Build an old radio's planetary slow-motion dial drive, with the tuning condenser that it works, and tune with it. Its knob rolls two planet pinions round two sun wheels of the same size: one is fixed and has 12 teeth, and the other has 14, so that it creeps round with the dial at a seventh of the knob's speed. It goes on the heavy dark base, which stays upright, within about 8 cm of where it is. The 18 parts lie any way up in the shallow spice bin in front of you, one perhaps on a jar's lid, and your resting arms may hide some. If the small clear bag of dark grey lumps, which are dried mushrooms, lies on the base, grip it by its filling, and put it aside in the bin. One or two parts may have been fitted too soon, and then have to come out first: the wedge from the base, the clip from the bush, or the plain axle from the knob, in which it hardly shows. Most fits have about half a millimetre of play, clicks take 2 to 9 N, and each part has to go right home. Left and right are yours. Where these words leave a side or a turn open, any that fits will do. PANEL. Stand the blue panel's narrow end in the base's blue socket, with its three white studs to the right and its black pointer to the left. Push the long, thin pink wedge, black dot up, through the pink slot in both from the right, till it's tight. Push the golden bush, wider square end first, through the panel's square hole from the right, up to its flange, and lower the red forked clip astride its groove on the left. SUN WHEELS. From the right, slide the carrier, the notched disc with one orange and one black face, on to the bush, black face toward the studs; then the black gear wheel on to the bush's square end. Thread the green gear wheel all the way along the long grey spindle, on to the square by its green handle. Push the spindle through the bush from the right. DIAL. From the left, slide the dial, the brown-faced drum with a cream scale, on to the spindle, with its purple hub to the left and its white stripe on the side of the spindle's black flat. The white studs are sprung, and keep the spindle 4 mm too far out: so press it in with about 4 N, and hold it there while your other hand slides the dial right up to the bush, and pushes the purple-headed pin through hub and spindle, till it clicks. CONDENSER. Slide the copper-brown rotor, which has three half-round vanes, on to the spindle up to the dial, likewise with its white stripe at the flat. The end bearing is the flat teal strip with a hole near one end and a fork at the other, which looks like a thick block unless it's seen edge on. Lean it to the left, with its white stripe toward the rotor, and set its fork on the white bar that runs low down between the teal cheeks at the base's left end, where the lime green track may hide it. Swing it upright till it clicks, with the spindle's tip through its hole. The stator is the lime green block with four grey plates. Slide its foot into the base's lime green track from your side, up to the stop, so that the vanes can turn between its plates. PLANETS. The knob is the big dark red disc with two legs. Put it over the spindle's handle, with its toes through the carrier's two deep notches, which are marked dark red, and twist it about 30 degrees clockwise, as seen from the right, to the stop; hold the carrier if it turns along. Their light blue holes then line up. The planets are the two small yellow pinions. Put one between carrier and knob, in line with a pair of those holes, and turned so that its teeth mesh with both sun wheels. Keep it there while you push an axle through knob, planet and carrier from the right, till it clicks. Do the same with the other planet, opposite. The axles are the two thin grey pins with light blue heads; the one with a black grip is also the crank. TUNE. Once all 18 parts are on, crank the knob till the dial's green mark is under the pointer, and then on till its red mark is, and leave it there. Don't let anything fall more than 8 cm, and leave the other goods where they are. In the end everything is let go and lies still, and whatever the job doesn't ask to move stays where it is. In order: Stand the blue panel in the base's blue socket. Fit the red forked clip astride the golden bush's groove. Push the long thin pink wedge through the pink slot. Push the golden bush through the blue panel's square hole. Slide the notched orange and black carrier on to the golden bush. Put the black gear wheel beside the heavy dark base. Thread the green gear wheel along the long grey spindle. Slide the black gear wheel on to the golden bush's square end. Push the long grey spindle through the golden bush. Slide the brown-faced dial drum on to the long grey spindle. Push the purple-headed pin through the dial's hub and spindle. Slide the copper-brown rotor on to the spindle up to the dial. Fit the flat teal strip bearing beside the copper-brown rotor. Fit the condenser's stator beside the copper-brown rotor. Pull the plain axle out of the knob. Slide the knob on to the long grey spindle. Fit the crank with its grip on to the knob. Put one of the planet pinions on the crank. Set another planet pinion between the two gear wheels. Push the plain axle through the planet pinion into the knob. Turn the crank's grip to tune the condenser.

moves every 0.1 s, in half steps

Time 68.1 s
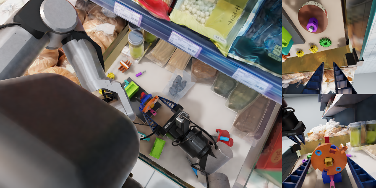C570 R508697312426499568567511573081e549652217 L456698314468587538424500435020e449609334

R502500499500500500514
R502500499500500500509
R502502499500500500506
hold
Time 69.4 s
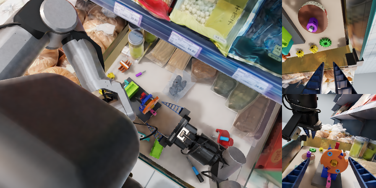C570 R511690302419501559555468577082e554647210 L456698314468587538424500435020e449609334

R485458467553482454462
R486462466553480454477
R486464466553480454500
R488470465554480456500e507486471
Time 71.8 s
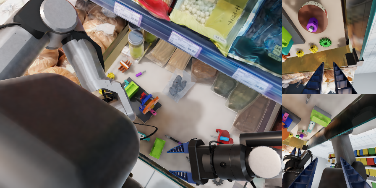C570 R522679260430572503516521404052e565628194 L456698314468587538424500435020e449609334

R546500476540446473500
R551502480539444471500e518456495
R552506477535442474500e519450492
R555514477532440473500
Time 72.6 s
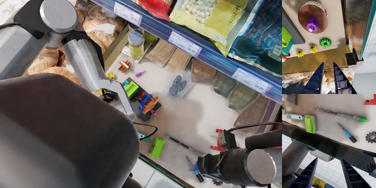C570 R545687252463593496591535477052e569617193 L456698314468587538424500435020e449609334

R558552485519434478500
R551558487515432480500
R554562490515432480500
R554564490514432481500
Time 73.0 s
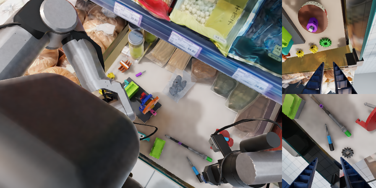C570 R558699250482598494593519532052e569618192 L456698314468587538424500435020e449609334

R553566486513434479500
R549566486514436481500
R548564485512438482500
R530550484505464489500
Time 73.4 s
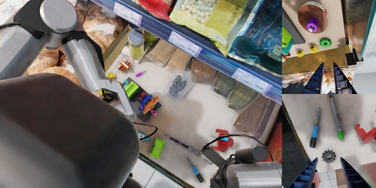C570 R569712249498600500570502572052e567619189 L456698314468587538424500435020e449609334

R510536486499488496500
R502518496
R499508496
hold
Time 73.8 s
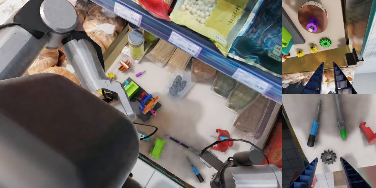C570 R570715248499600500567500574052e566620189 L456698314468587538424500435020e449609334

hold
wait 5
R498510501
R498520501502500499500
R498522501
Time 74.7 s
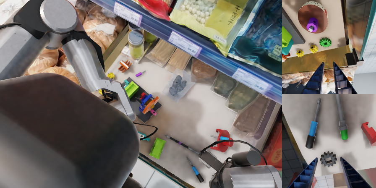C570 R570718248500600501567500574052e566622189 L456698314468587538424500435020e449609334

R499522498
R500520500
R498516501
R499508503500500500460
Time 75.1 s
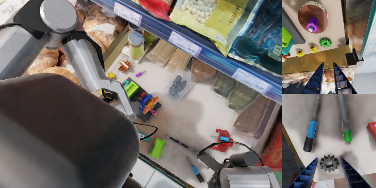C570 R570722248500600500567500574045e565624189 L456698314468587538424500435020e449609334

R499502503501500502460
R501498502502500499463
R501498502502500499463
R500498500500500500463
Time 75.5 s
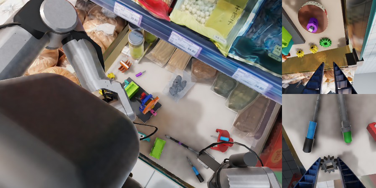C570 R569722248500600501567499574038e565624189 L456698314468587538424500435020e449609334

hold
hold
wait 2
R500490500
R499480498
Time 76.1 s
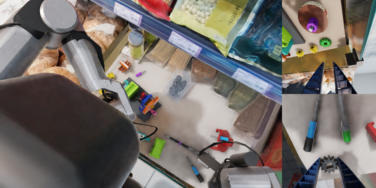C570 R570720248500600501567499574038e565623189 L456698314468587538424500435020e449609334

R483454497496516505490
R471434496493534512490
R463420506491552516490
R455416509488568518490
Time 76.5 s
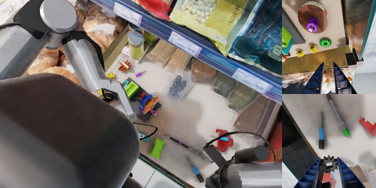C570 R563709247491599496584510553038e567618189 L456698314468587538424500435020e449609334

R451416514489570520490
R453418513489570520490
R453424513486570519490
R450428512485568520490
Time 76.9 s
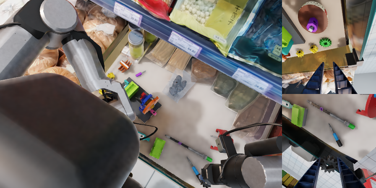C570 R552691249473596496596527499038e568615189 L456698314468587538424500435020e449609334

R450442515483568521490
R450454515480568523490
R447468519476566526490
R447478522475566527490
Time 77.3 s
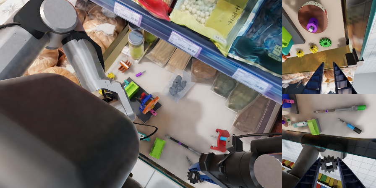C570 R539680253453588501571538441038e569615190 L456698314468587538424500435020e449609334

R444488524473564528490
R445496526470564530490
R446500527466562533490
R450500529466560533490
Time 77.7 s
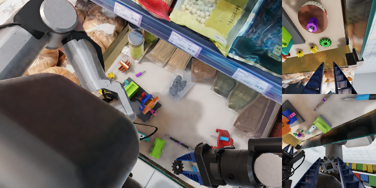C570 R528679259436577508525531408038e567619190 L456698314468587538424500435020e449609334

R452500533464558532490
R455502533460556534490
R458502538460554537490
R461500539460554537490
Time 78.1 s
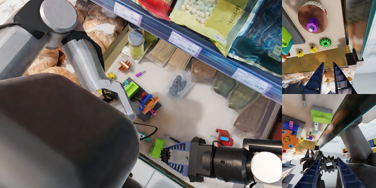C570 R519678266424562517479501402038e565625191 L456698314468587538424500435020e449609334

R467500540458550538490
R468502539455548540490
R473502542453548542490
R478500542453544542490
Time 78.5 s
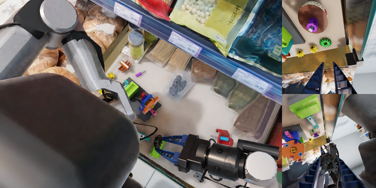C570 R513678274416548527453464419038e563630192 L456698314468587538424500435020e449609334

R482502544453542542490
R484502545453540544490e477538509
R489508544452538547490e473544511
R491512547453538549490
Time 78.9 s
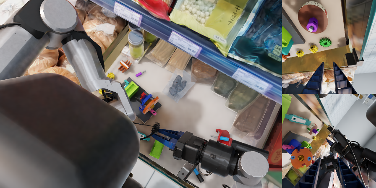C570 R510678285413529541455420461038e558638195 L456698314468587538424500435020e449609334

R498524550454536550490
R500532550456534552490
R506548554456534556490
R507562556457532558490
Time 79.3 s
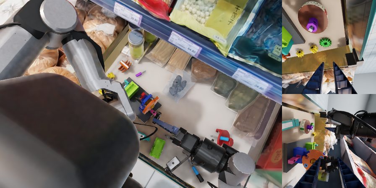C570 R512686296418510556487401500038e551647201 L456698314468587538424500435020e449609334

R507568556461530556490
R505564557466528552490
R495540539480516531490
R485514525494504509490
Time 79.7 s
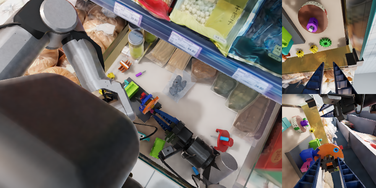C570 R512696305426500567517403519038e544655210 L456698314468587538424500435020e449609334

R492502513
R495500503
hold
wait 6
R497502502498502501490
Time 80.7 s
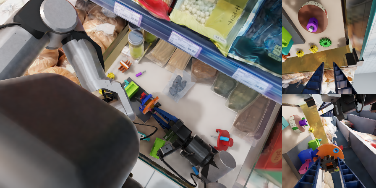C570 R511696306426500568518403519038e543655211 L456698314468587538424500435020e449609334

R495502506496502501490
R493500505
R495498506
R495502506
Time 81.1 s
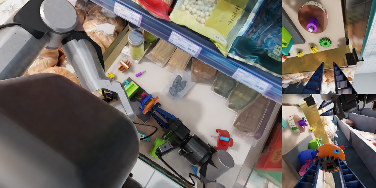C570 R510697308427501568518404521038e543655210 L456698314468587538424500435020e449609334

R495500506
R495500506
R495500506
R496498505
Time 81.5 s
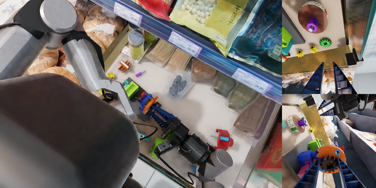C570 R509697308427501568518404521038e543656211 L456698314468587538424500435020e449609334

R498498504
R498500504
hold
hold
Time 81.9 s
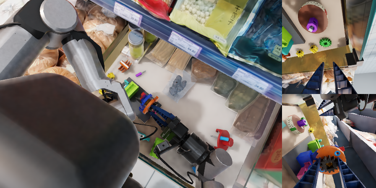C570 R509697309427501568518404521038e543656211 L456698314468587538424500435020e449609334

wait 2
R498500504
R495500506500502500490
R496500505
R498500504
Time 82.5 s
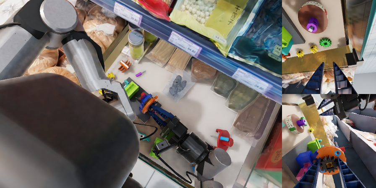C570 R508697309427501569518404521038e542656211 L456698314468587538424500435020e449609334

hold
R500500500
R503500498
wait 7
L500486500
L500472500
R500500500500500500514 L502516511
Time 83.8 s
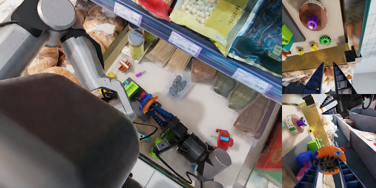C570 R508697309427501569518404521039e542656210 L456696314468587538424500435020e449608334

R500500500500500500509 L502566518e503522493
R507500493500500500506 L493588514500498500536e500544490
R514498485 L494590516501500502536
R520494465503492491500 L490564510499500503523
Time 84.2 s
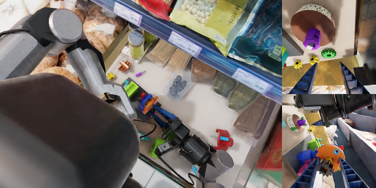C570 R510696307427502568517404520046e544655209 L456713317468587538424501435053e448616332

R520490448506484481500 L490536507498498501505e478536500
R497480439514470464500 L496516505e478528503
R473472439521458452500 L496504501
R474472438523452448478
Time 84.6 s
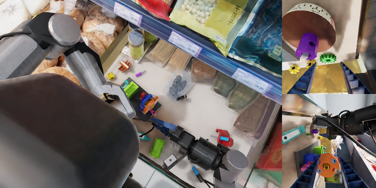C570 R509692294415518550485402509041e553647204 L455716318468587538424500434056e446620332

R486480437522452447478
R502490436519452446489
R512496436519452446500 Le493512500
R527498440519452446500e537448497 Le490512500
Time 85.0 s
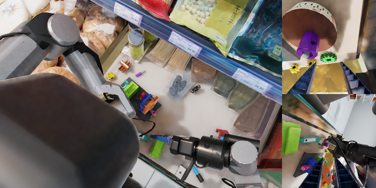C570 R511691281415548524448416484025e563635202 L455716318468587538424500434056e445621333

R538498442517452447500e533448499
R557498452517452447500
R571500454517452447500
R582500461516452445500
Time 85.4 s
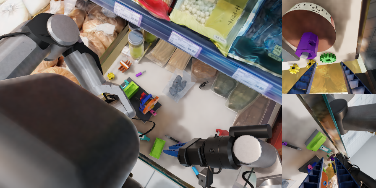C570 R524692270436576505431445453025e569623202 L455716318468587538425500434056e444621333

R593500466513452445500
R602516476511454444500
R606532481511456444500
R597552490509460450500
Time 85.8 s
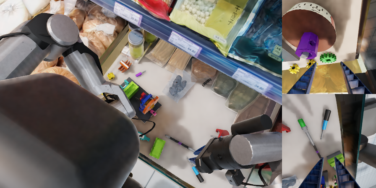C570 R546697265472596497435479427025e572616204 L455716318468587538425500434056e444621333

R593566495506464455500e495520506
R581574498505470461500e489534505
R573576497504474466500
R539558493501484480500
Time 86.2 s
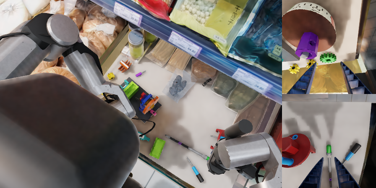C570 R563712265501600499450500413025e571621205 L455716318468587538425500434056e444621333

R513538494498496494500
R501518497
R499506498
hold
